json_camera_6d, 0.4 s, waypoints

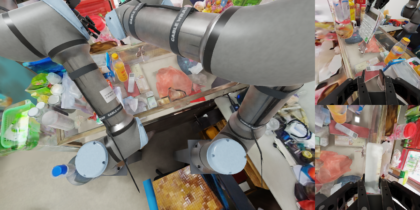R -70 -427 681, -2 -5 100, -43 -90 -5, 35. L -364 -425 756, 71 43 56, -12 86 -50, 42. Camera 737, 1 -37 -93
{"right": {"position": [-0.070, -0.427, 0.681], "rotation": [-0.903, 0.429, 0.001, -0.428, -0.902, -0.054], "gripper": 0.035}, "left": {"position": [-0.364, -0.425, 0.756], "rotation": [0.694, -0.294, -0.658, -0.116, 0.856, -0.504], "gripper": 0.042}}

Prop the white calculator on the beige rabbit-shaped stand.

{"right": {"position": [-0.072, -0.421, 0.704], "rotation": [-0.898, 0.440, -0.009, -0.440, -0.897, -0.043], "gripper": 0.000}, "left": {"position": [-0.364, -0.425, 0.756], "rotation": [0.694, -0.294, -0.658, -0.116, 0.856, -0.504], "gripper": 0.042}}
